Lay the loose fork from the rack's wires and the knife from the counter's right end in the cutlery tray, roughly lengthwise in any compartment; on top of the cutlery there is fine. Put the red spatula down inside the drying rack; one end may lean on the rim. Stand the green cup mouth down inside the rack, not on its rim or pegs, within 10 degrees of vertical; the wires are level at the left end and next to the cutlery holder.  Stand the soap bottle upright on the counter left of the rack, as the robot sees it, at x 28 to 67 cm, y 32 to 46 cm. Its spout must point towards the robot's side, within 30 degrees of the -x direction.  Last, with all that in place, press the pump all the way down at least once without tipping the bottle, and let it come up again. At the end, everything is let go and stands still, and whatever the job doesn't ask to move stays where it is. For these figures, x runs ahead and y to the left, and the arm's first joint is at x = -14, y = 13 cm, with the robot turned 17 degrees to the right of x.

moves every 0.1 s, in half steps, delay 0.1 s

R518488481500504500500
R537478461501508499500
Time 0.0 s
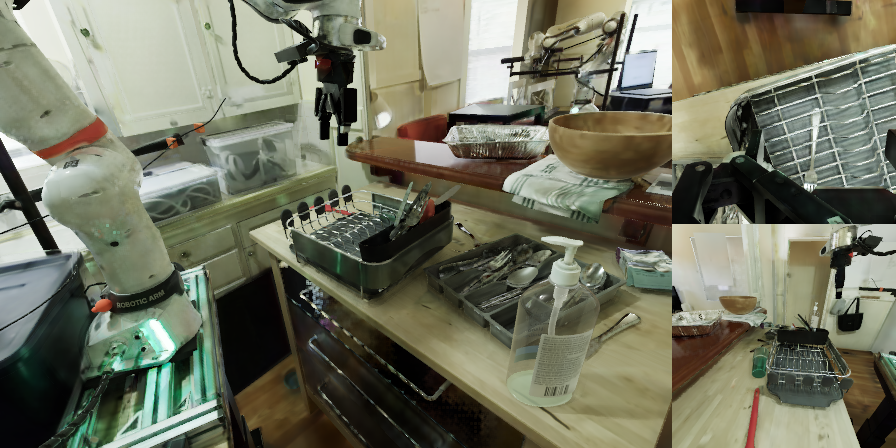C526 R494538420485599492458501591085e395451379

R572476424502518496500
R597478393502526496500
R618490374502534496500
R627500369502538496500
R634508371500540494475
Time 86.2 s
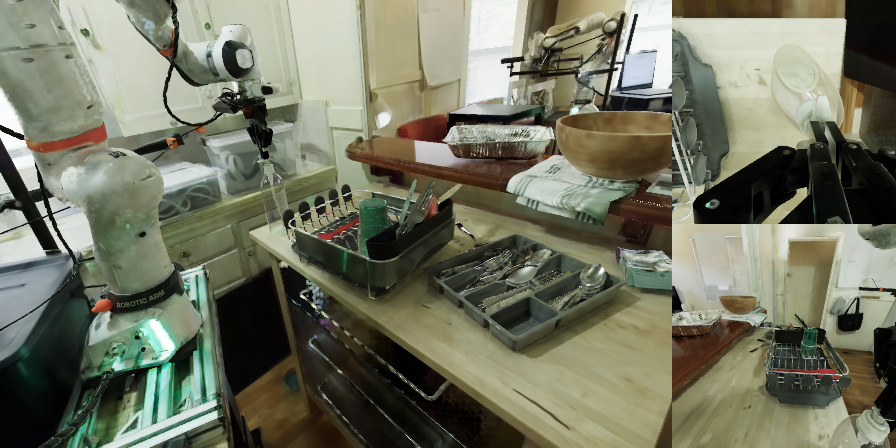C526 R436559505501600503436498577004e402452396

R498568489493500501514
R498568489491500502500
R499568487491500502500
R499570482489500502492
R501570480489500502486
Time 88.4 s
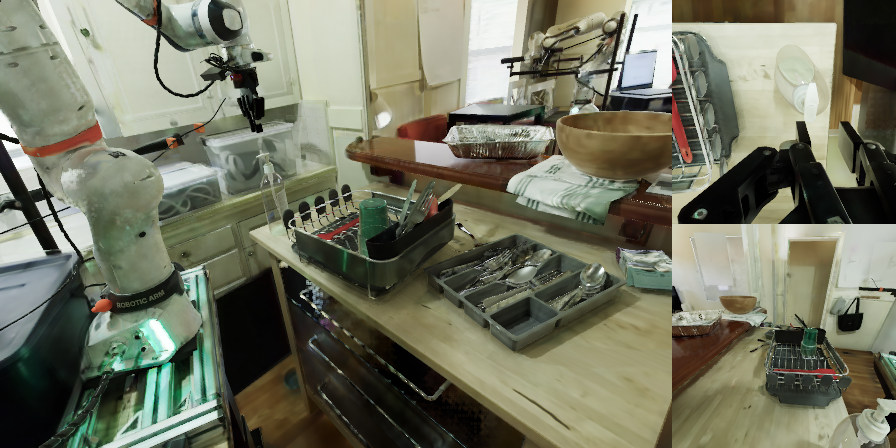C526 R435536503501600502437499578029e397451389

R504476483494498503540
R508490490494498505540
R507496493494498505533
R509496495494498505524
R510496493493498504515
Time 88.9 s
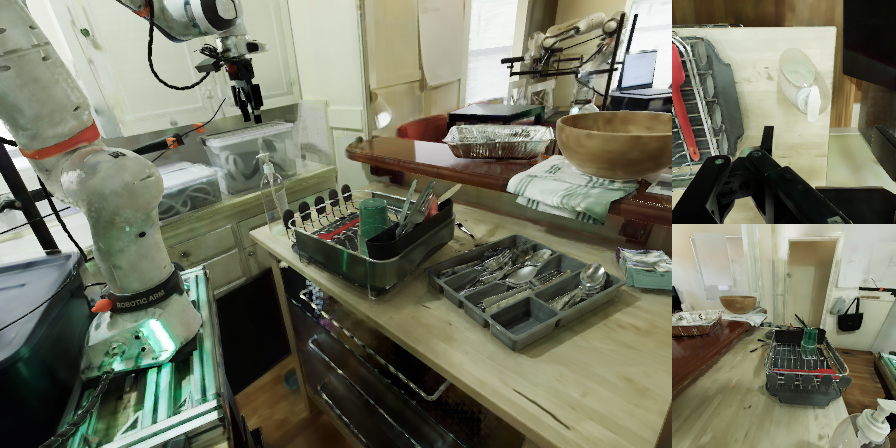C526 R434533501501600502437499578074e395451386

R509494498494498503506
R506494503
R504498507
R503500506
R503502503
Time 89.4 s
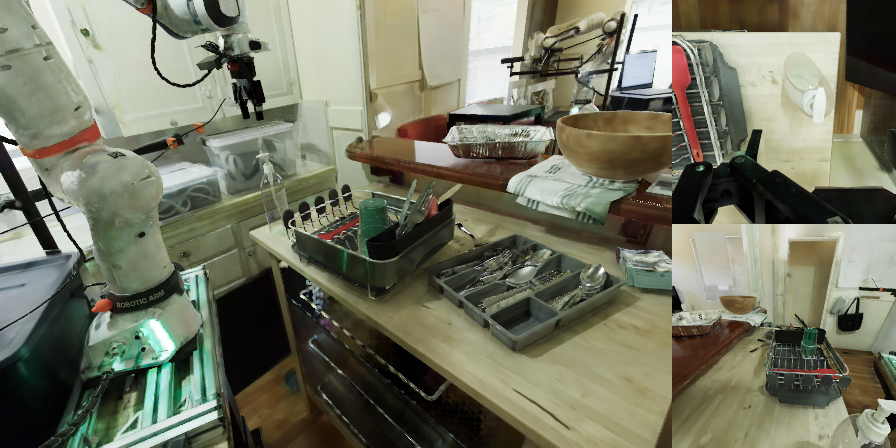C526 R435532500500600500437500577085e396451387

hold
hold
hold
hold
hold
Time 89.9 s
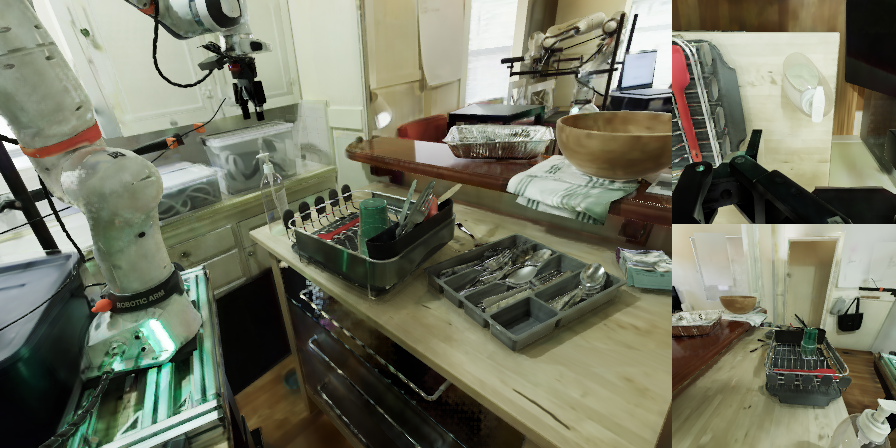C526 R435532500500600499437500577085e397451388

hold
hold
hold
hold
hold
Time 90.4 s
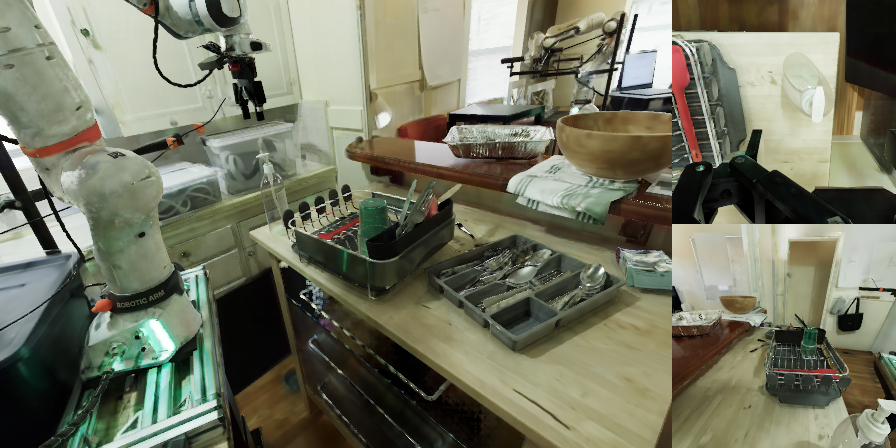C526 R435532500500600499437500577085e397451387

hold
hold
hold
hold
hold
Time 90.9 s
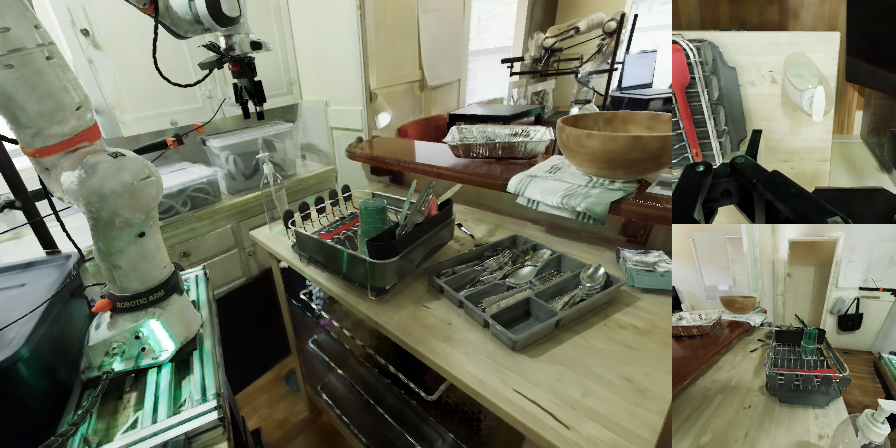C526 R435532500500600499436500577085e397451387

done
